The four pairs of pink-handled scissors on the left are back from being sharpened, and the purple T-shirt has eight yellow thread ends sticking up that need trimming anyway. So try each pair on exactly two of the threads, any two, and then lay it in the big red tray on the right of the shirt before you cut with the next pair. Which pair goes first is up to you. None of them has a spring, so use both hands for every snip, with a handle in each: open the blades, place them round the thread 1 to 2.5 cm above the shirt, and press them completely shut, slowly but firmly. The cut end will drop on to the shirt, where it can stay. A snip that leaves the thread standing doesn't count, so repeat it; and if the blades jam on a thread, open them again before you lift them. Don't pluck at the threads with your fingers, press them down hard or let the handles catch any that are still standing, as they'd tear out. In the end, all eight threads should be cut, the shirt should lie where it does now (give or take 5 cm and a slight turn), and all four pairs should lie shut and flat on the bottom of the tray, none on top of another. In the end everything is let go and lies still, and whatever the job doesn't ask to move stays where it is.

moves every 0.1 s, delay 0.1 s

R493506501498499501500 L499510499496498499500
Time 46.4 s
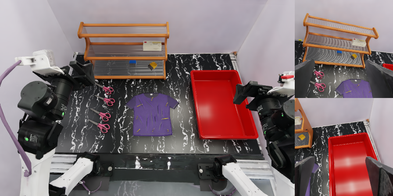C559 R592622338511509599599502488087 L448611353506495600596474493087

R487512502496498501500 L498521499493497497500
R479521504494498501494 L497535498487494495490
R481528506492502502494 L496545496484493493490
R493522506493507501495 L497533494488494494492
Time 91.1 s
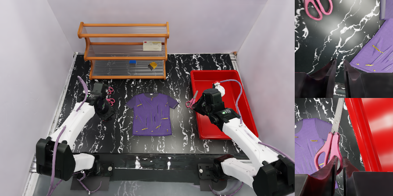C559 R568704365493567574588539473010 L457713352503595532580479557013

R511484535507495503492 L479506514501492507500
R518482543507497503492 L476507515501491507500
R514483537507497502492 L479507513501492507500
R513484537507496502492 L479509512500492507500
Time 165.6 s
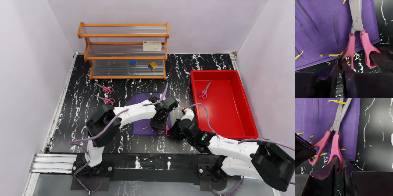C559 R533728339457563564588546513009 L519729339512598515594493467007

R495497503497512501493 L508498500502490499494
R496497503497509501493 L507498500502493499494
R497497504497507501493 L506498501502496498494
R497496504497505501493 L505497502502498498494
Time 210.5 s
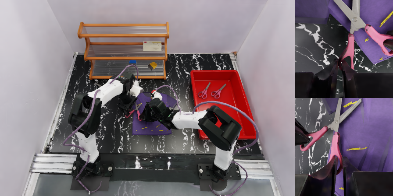C559 R494729361441561553580555525010 L476729362516599499583486445007

R496494505506507492492 L501498501509493494493
R498495507506507493492 L503498502509493494493
R500496506504506494492 L503499501507495495493
R499496507503505496492 L502498502506495496493
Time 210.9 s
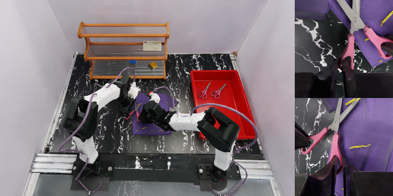C559 R493728360447563557584549525010 L475730360520598505585486449007

R500495508502504497492 L502496504505497497493
R500496507502504497492 L502497503504497498493
R499496506501503498492 L501497502504498498493
R499497505501503498492 L500497501504498498493
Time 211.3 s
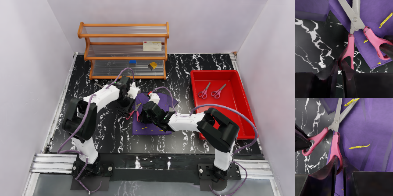C559 R493728361450563559586546524010 L476730361521598507586485451007

R499497504 L499497500503499499493
R500498503 L500497500
R501499503 L501498501
hold
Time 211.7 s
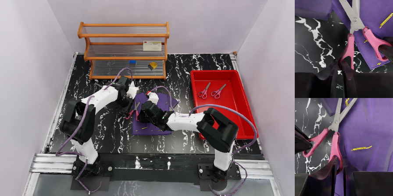C559 R492727361451563560587544524010 L475729361522597510587485452007

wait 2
R500500501500502500492 L501500500500498500493
R499500500500504500492 L502500499500496500493
R498500500500507499492 L503499498500493501493
R497500499499510499492 L504499496500491501493
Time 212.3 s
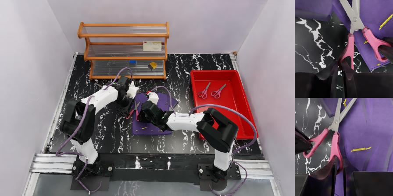C559 R492727361452563561587544523010 L476729361522597511587485453007

R497500498499511499492 L505499495500489502493
R497500498499512498492 L506500494500488502493
R497501497499513498492 L507500494500488502493
R497501497499513498492 L507500494500488502493
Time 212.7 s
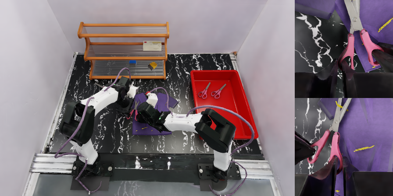C559 R491727361459564565589543515010 L477729361520597513592486462007

R497501498499513499492 L507500494500489503493
R498501498499513499492 L507501494500489503493
R498501498500510499492 L507501495500492502493
R499501498500506499492 L506501495500495502493
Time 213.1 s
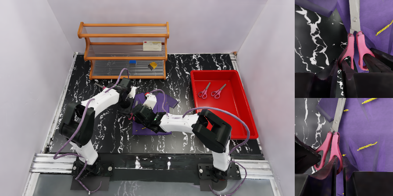C559 R489727361467564569591542504010 L478729360517597516596488473007

R500501498500503499492 L505501496
L504500496
L503500496
R500501498 L502500497
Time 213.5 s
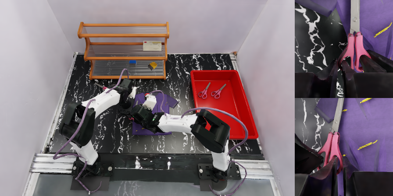C559 R489727361470564570591541501010 L479729360516597517596488476007

L502500497
L502500497
L502500497
L502500497
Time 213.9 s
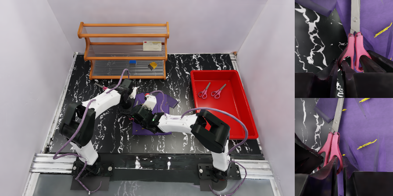C559 R489727361471565571591541500010 L479729359515597518597490476007

L501500497
L501500497
L501500497
L501500497
L501500498
L501500498
L501500498
L502500499
L502500499
L502500499
L502500499
hold
L500500499499500499514
L498500500499499499506
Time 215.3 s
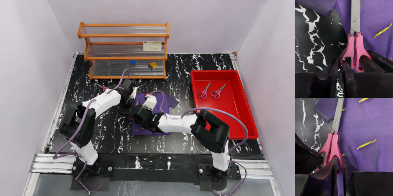C559 R490727361471565571591541500009 L479729359514597518597491476007

L498500500499499499505
R499497500 L496500503
R498493500 L495500505
R498493500 L495500505
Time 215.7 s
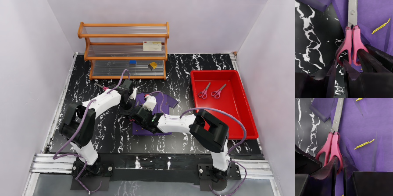C559 R490729361472565570592539500010 L480729358516598515597488477013

R498494500 L495501506
R498493500 L494502507503500502500
R498494500 L492503508503500503500
R498494500 L493503508503500503500
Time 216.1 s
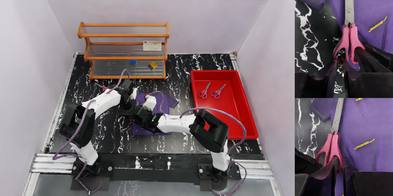C559 R490728361472565570592539500009 L480728357517597514596486477013

R499494500 L493503508503500503500
R498494500 L493503507503500503500
R498494500 L495502506503500502500
R498494500 L496502506503500502500
R499494500 L496502506502500502500
R498494500 L497502505
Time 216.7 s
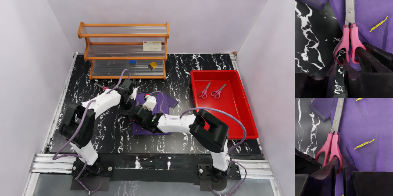C559 R490729361472565570592539500009 L480728357517597515596487476013

R498494500 L497502504
R498495499 L498502503
R499496500
R501502498 L502501498
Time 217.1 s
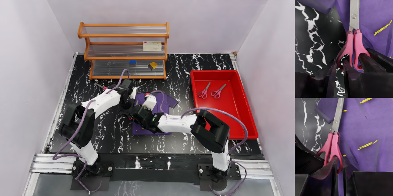C559 R489725361470563572591542500009 L478728359515597518597490476013

R504512498498500497492 L503501496
R504513497497500496492 L503501495
R504513497497500496492 L503501495
R504513497497500497492 L502500496498500499500
R503512497498500497492 L500498496
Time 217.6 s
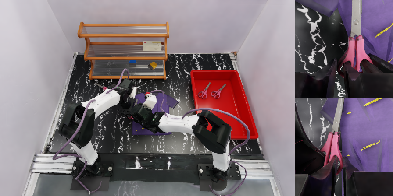C559 R489724361469563572590543501009 L478729360514597518597490476013

R503511498498500497492 L499493498500499498500
R503511498498500497492 L499489498502499497500
R503510499498500497492 L498480500505498496500
R503507499 L497471502508498495500
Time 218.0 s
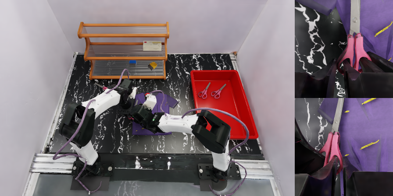C559 R489726361470564571591542500009 L479729359515597517596489476013

R502503499 L492461506509497496500
L489455509507497497500
R498496495 L483458514504493498500
R496492490 L481460521504490499500
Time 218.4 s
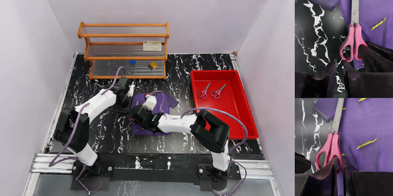C559 R490727361471565570591541500009 L477721360518596522597487478013

R496483485 L479469522503487499500
R496474482 L479478521502485500500
R505460487502502501492 L480487521501483500500
R513446496504504502492 L482493522501481500500
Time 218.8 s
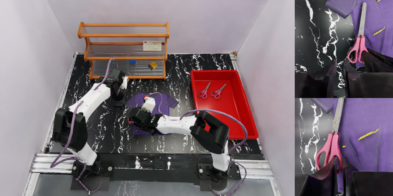C559 R489728356472568568592539500009 L471714366517595525598486489013

R515445503505505503492 L486496519501484501500
R521444506505506503492 L486496519502484501500
R528451507504506502492 L486494521503485501500
R536456507503507500492 L485494523504484501500
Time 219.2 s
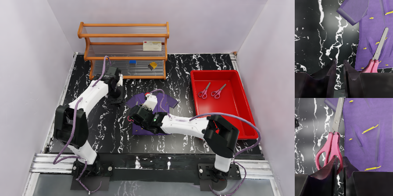C559 R491715354471566569591541500009 L468715370514596525599485502013

R543460509504507500492 L483495525504483502500
R549466508504507500492 L483496525504482502500
R554475506503507499492 L484495527504482502500
R545488503502505497492 L487494522504486502500
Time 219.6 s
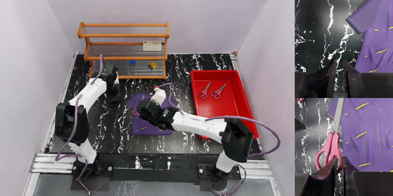C559 R500703357472564572590544495009 L465716374510596525598485516013

R544496502502504496492 L487493523505486502505
R545500501502503497492 L486494522505486502505
R553502502501503497492 L484494525505484502500
R542497503502502499492 L486494522505487502500
